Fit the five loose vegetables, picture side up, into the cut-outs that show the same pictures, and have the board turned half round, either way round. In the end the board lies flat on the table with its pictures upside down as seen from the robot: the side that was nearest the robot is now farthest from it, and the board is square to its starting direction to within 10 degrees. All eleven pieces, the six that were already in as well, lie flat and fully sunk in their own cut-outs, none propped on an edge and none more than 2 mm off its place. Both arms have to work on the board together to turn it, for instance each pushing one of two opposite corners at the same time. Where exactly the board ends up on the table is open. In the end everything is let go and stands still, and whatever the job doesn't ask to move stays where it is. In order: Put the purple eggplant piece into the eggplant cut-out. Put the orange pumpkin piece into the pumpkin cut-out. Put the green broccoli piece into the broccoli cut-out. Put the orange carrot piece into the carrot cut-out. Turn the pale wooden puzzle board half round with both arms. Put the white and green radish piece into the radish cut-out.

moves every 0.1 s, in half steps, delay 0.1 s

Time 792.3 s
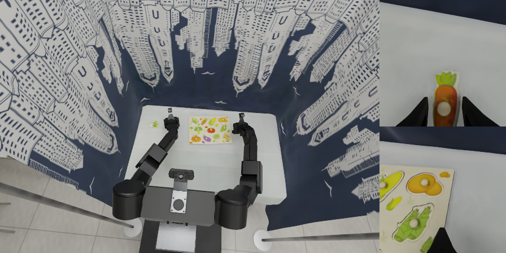C560 R582807432472567569596517522000e597778321 L473820449487569571599500517033e440780352

hold
L500502498
hold
L500502500500500500474
L502498502500500500474
L502498502500500500487
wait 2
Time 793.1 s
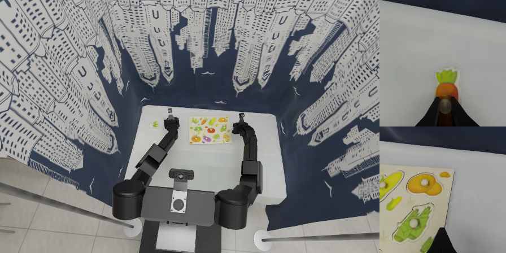C560 R582807432472567569596517522000e597778321 L473820449487569571598500517011e440780352

hold
L502498500500500500504
L500498502
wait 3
L500480500506500501500
L502462500512500503500
L530452503514512501500
L558450505514524501500
L551462501510522502500
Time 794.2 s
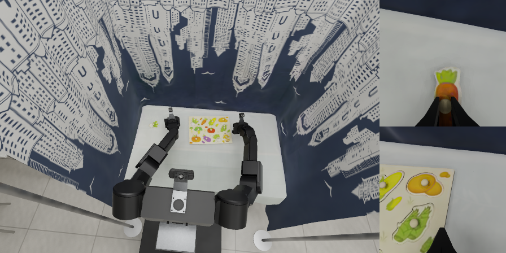C560 R582807432472567569596517522000e597778321 L476816449490567573599499514011e440780352

L553474502506522501500
L567478505506528501500
L572480506504526501500
L576476509502526498500
L579472514502528498500
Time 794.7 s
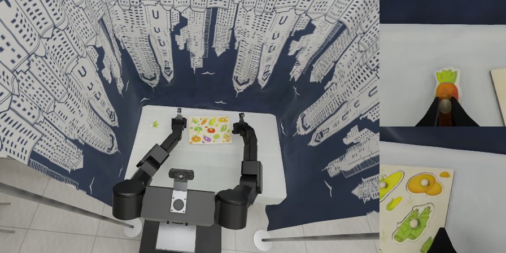C560 R582807432472567569596517522000e597778321 L492815448507567574600499492011e442779353

L565480513504524501500
L563488510502524502500
L570490508500528502500
L565484511502526502500
L565482513503524503500
